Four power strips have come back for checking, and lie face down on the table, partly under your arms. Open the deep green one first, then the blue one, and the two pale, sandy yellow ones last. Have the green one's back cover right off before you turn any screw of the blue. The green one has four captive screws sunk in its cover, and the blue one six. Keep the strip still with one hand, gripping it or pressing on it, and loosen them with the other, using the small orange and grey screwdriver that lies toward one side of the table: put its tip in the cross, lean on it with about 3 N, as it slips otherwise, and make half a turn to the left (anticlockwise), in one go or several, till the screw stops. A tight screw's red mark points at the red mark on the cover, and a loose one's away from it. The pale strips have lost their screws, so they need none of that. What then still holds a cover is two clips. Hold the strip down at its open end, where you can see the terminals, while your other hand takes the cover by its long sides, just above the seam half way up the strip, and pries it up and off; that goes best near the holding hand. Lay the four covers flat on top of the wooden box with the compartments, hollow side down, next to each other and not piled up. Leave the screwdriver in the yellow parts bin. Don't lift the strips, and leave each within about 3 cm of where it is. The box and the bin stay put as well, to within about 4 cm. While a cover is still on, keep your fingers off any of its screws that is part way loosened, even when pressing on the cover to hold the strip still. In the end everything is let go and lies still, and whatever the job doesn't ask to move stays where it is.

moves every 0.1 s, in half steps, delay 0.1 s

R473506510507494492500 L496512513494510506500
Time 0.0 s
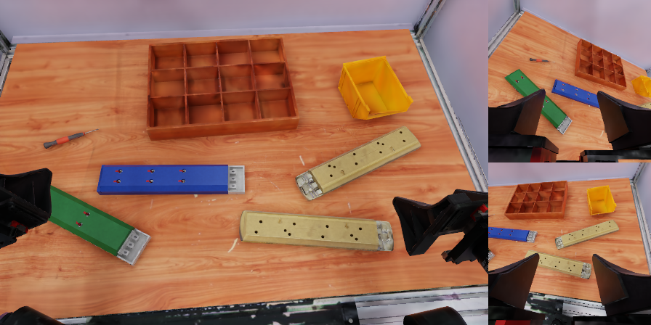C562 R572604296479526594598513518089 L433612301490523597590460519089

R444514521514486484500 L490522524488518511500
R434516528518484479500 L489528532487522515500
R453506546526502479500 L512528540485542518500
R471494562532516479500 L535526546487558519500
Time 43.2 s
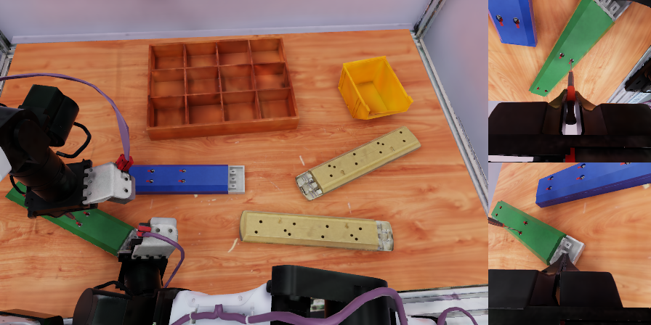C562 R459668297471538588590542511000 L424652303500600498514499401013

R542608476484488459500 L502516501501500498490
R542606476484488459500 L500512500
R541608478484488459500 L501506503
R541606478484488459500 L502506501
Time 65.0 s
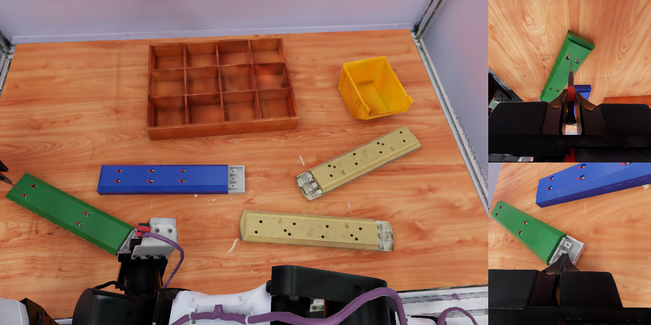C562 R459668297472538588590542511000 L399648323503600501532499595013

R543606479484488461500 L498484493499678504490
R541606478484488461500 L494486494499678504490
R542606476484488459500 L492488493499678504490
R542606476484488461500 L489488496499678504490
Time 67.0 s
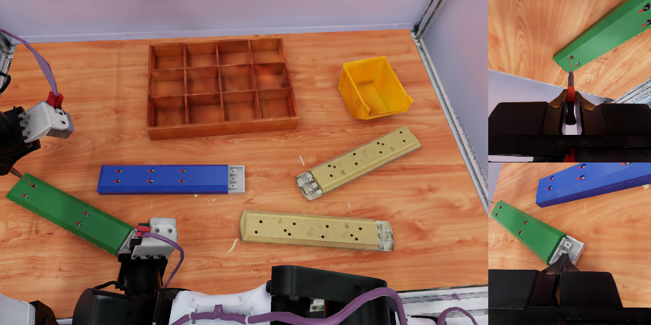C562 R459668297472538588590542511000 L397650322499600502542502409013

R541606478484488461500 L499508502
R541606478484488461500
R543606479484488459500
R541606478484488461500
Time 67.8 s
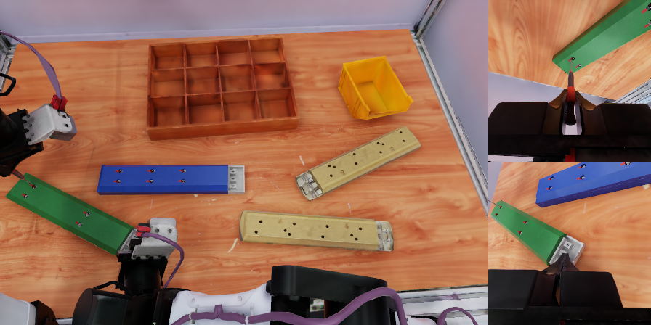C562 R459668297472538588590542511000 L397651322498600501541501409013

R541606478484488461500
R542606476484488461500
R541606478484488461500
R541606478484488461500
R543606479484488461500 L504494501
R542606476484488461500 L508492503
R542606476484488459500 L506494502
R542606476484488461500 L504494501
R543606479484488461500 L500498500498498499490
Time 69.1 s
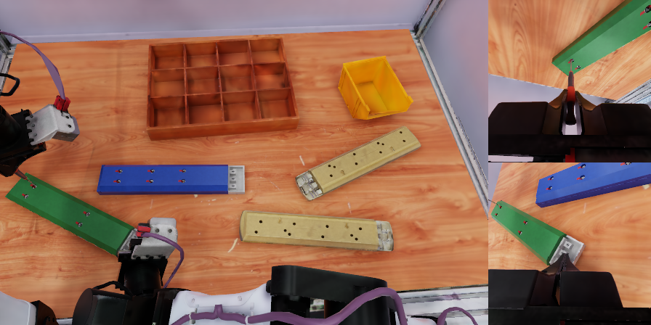C562 R459668297472538588590542511000 L397651322498600500540500408013

R542606476484488461500 L501508498494498498490
R542606476484488461500 L501508498498498499490
R543606479484488461500 L500512500
R543606479484488461500 L500508500
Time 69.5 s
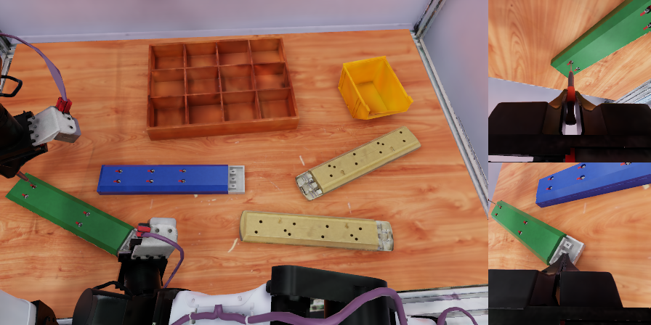C562 R459668297472538588590542511000 L397653322499600498540498408013

R543606479484488459500 L500506500
R542606476484488461500 L501506498
R542606476484488461500 L501506498
R541606478484488461500 L500506500
R543606479484488461500 L500506500
R543606479484488459500 L501506498
R541606478484488461500 L501506498
R542606476484488461500 L501504498
R541606478484488461500
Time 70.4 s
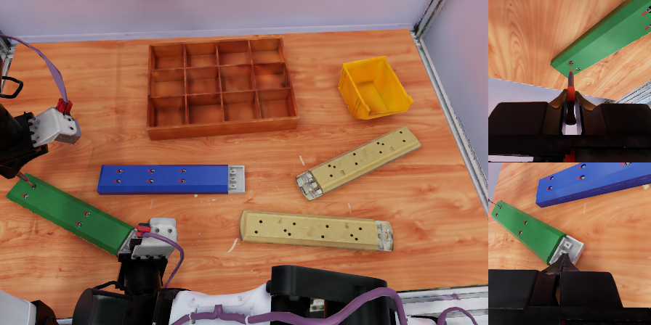C562 R459668297472538588590542511000 L397653322498600498540499408013

R541606478484488461500
R543606479484488459500
R541606478484488461500 L503504499
R542606476484488461500 L503508499
R541606478484488461500 L503506499
R541606478484488461500 L503506499
R543606479484488461500 L503506499
R541606478484488461500 L503506499
R542606476484488461500 L503506499
R542606476484488461500 L503506499
R542606476484488461500 L503506499
R543606479484488461500 L503506499
R543606479484488461500 L503506499501454498490
R543606479484488461500 L503506499501410498490
R542606476484488461500 L502506501501372498490
R542606476484488461500 L503506505501352498490
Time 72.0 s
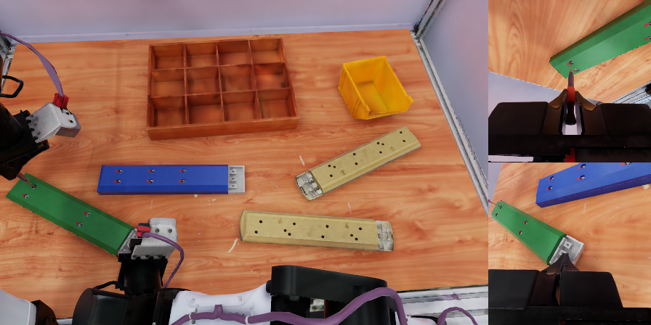C562 R459668297472538588590542511000 L398653322498600498564500423013

R542606476484488461500 L501506503501340496490
R543606479484488461500 L501506503501336496490
R543606479484488461500 L501506503501334496490
R543606479484488461500 L501506504501334498490
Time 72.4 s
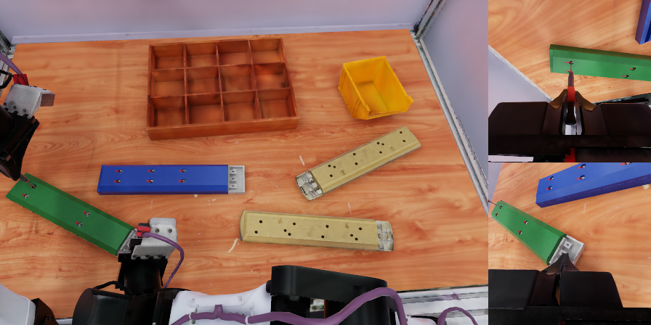C562 R459668297472538588590542511000 L401653322500600498599500486013

R542606476484488461500 L501506504499332497490
R542606476484488461500 L501506504499332497490
R542606476484488461500 L501506504499332497490
R543606479484488461500 L501506504498334499490
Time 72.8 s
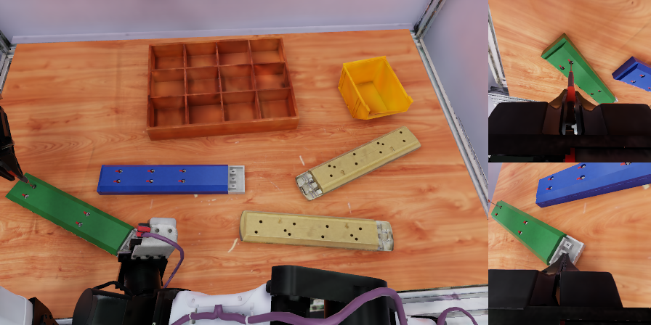C562 R459668297472538588590542511000 L403653324502600499580499560013

R543606479484488461500 L499506504498334499490
R543606479484488461500 L499506504497334501490
R542606476484488459500 L499506504498334499490
R542606476484488461500 L497506503498332499490
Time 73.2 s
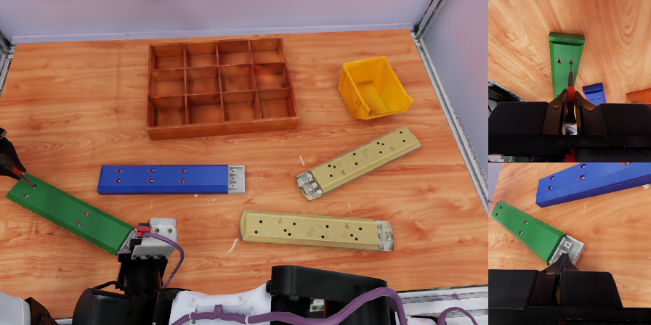C562 R459668297472538588590542511000 L402653327502600500506500600013

R542606476484488461500 L497506501498332499490
R543606479484488461500 L497506501496332499490
R543606479484488461500 L495506503496368499490
R543606479484488461500 L495506503496404499490
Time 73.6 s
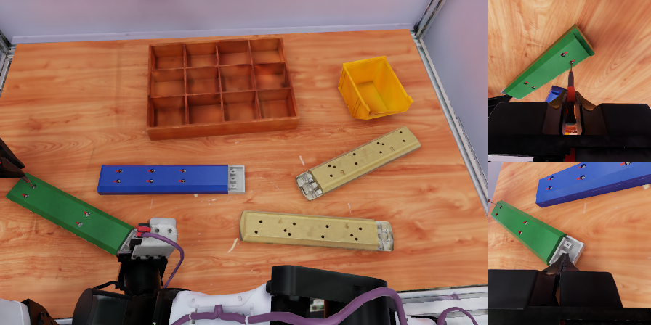C562 R459668297472538588590542511000 L400653329502600502440500580013

R542606476484488461500 L493472502496444499490
R542606476484488461500 L494440498496468501490
R542606476484488461500 L494440498497484501490
R543606479484488459500 L496448499499492502490
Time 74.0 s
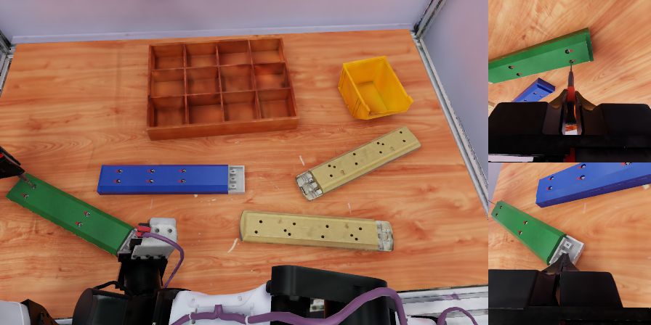C562 R459668297472538588590542511000 L399649330502600502427500568013

R543606479484488461500 L501472492
R543606479484488461500 L501480490
R541606478484488461500 L498480493
R542606476484488461500 L497480495
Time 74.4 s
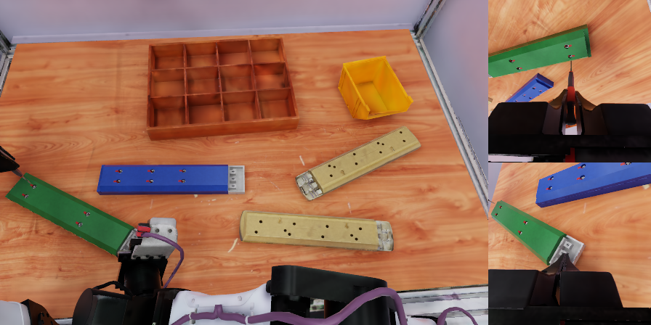C562 R459668297472538588590542511000 L399648329503600500426502567013

R542606476484488461500 L497482497
R541606478484488461500 L498484499
R543606479484488461500 L498490499
R543606479484488461500 L498492499
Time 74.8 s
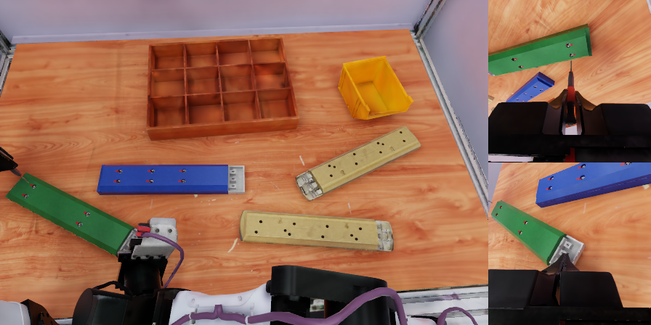C562 R459668297472538588590542511000 L399647329503600500426502567013

R542606476484488461500 L497494501
R542606476484488461500 L497496501
R542606476484488461500
R543606479484488461500
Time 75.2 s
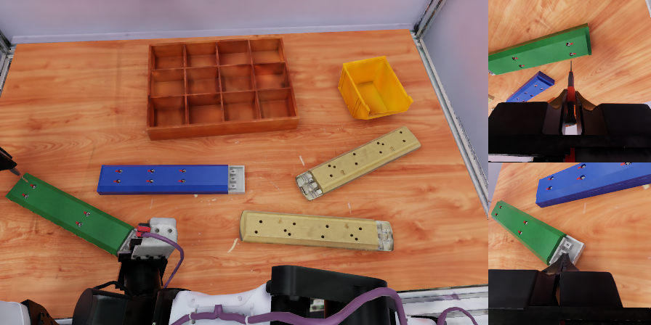C562 R459668297472538588590542511000 L399646329503600501426502567013

R543606479484488461500
R543606479484488461500
R541606478484488461500 L497502501501548503490
R542606476484488461500 L497502501501594503490
R542606476484488461500 L497502503501638503490
R542606476484488461500 L497510501497662503490
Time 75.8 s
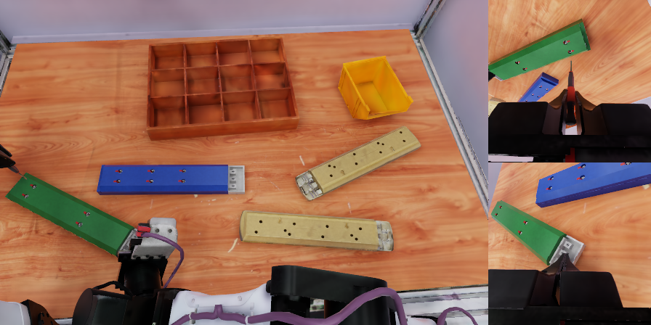C562 R459668297472538588590542511000 L400643330501600504447497585013

R543606479484488461500 L500520494493674502490
R543606479484488461500 L502522488493678502490
R543606479484488459500 L504518487493682502490
R542606476484488461500 L504516489495684503490
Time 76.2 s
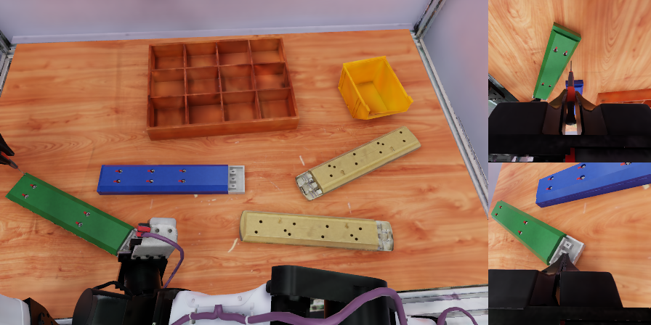C562 R459668297472538588590542511000 L402644329501600503523496597013

R542606476484488461500 L508512507506640513490
R541606478484488461500 L510512527518596521490
R543606479484488461500 L515510545533560528490
R543606479484488461500 L515504558542540531490
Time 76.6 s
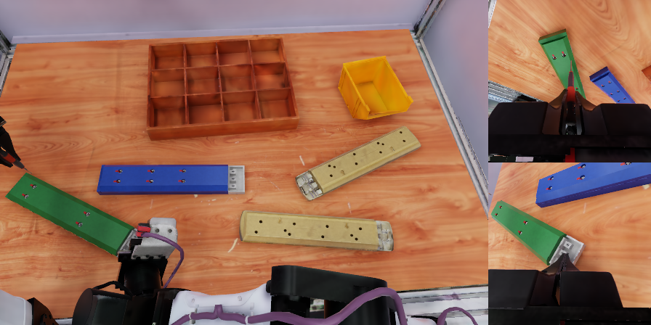C562 R459668297472538588590542511000 L406645328498600508572496569013

R541606478484488461500 L513500568551530532490
R542606476484488461500 L509500579554524533490
R542606476484488461500 L508510583555520531490
R542606476484488461500 L509512587557520532490
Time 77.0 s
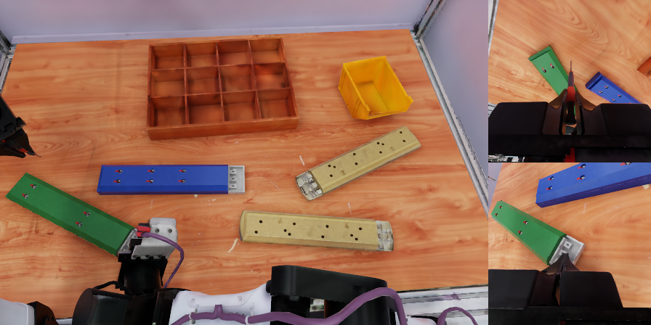C562 R459668297472538588590542511000 L410646333488595529581492558013

R543606479484488461500 L509512592559520532490
R543606479484488461500 L509508594560520535490
R543606479484488461500 L509504598563518534490
R542606476484488461500 L509502600564518534490
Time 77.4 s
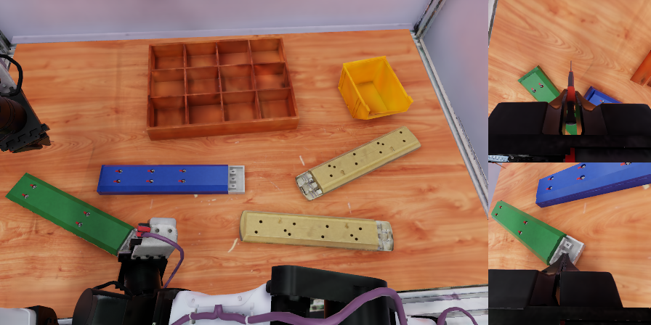C562 R459668297472538588590542511000 L414651341481584550588492548013

R542606476484488461500 L509500600566518535490
R541606478484488461500 L511498601566518535490
R543606479484488461500 L513494601569518534490
R543606479484488461500 L514492604571518534490
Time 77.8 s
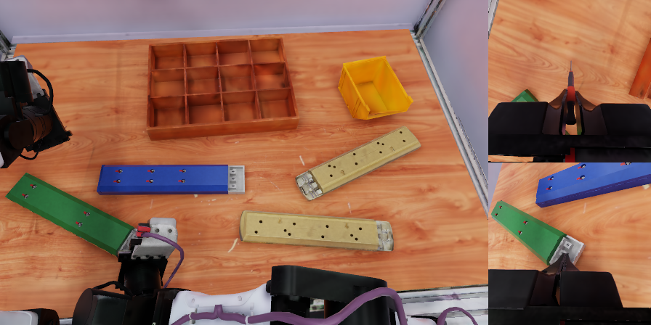C562 R459668297472538588590542511000 L418657351477565572593494536013

R542606476484488461500 L514504602571516534490
R542606476484488461500 L516518596569516534490
R542606476484488461500 L511524575558512528490
R543606479484488461500 L504512558548508520490
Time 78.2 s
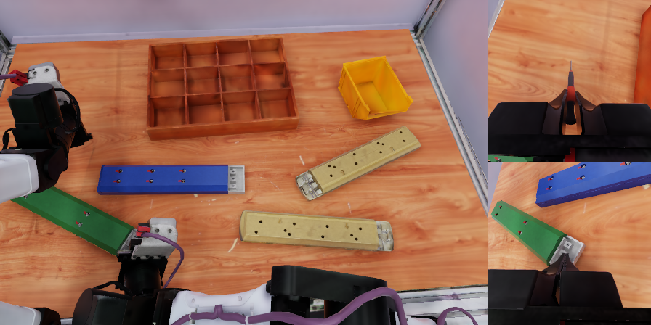C562 R459668297472538588590542511000 L421668360476547585596499527013

R543606479484488461500 L497496546542504514490
R543606479484488461500 L498488537537502510490
R542606476484488461500 L498498525527502509490
R542606476484488461500 L500506513519502506490
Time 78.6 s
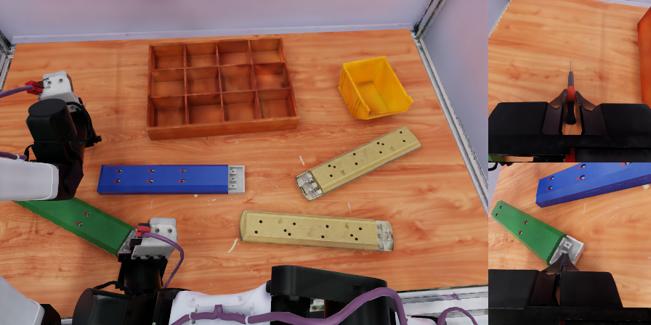C562 R459668297472538588590542511000 L420669365476537590596499526013

R542606476484488461500 L500510506515502505490
R543606479484488461500 L501506504513502504490
R543606479484488461500 L501510503511502506490
R543606479484488461500 L500512500509502505490
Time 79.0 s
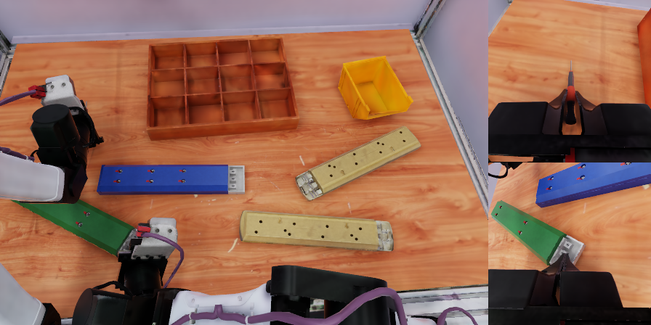C562 R459668297472538588590542511000 L420671366476534591597499526013

R542606476484488461500 L500512500509502505490
R542606476484488461500 L501512498507502504490
R542606476484488461500 L501512498507502504490
R543606479484488461500 L501506498507502504490
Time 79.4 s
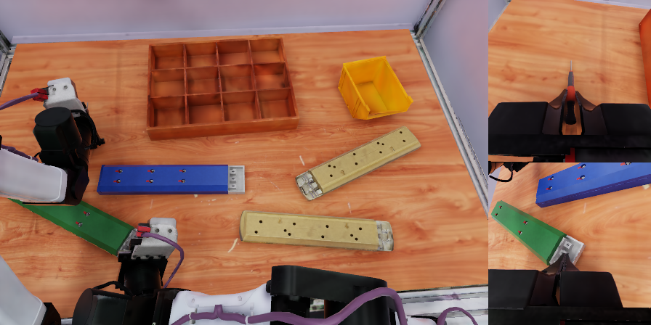C562 R459668297472538588590542511000 L420673366476533591597499526013

R543606479484488461500 L501506498507502504490
R543606479484488461500 L501504496505502504490
R542606476484488461500 L501504498507502504490
R542606476484488461500 L501504496505502504490
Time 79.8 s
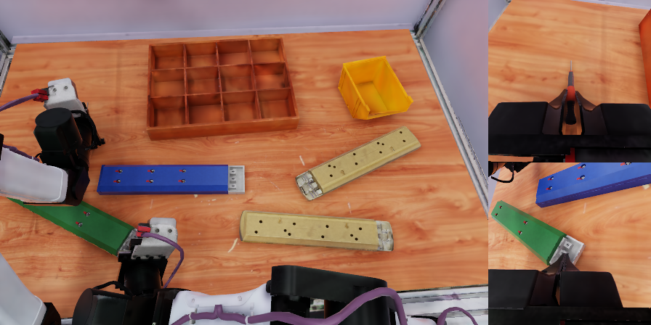C562 R459668297472538588590542511000 L420673366476533591597499526013

R542606476484488461500 L501504496505502504490
R543606479484488461500 L501502498505502504490
R543606479484488461500 L501494503508502503490
R543606479484488461500 L503492505506500502490
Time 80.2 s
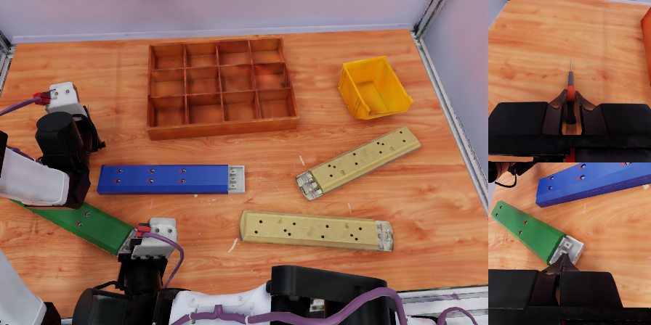C562 R459668297472538588590542511000 L420674365476532592597500525013

R542606476484488461500 L503492503
R542606476484488461500 L501492503
R542606476484488461500 L497496501
R543606479484488461500 L496498501
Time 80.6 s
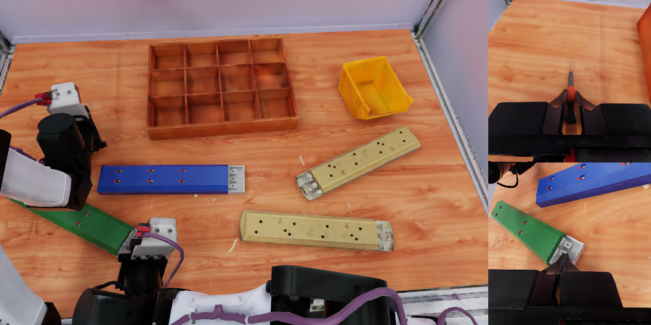C562 R459668297472538588590542511000 L421674366476530592597500525013

R543606479484488461500 L496498501
R543606479484488461500
R542606476484488461500 L497500501500500500515
R542606476484488461500 L499500502500500500516
R542606476484488461500 L500500500500500500515
R543606479484488461500
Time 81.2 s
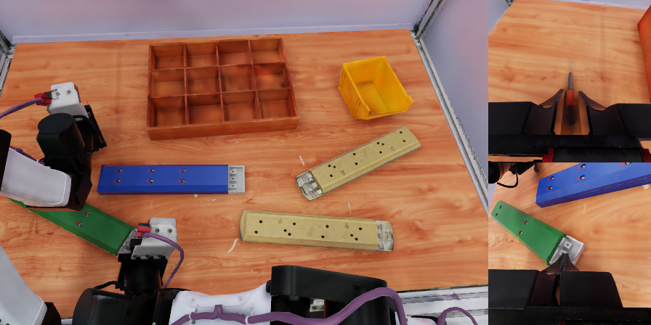C562 R459668297472538588590542511000 L420674366476530592597500525028

R543606479484488461500
R543606479484488461500
R542606476484488461500
R542606476484488461500 L500454500
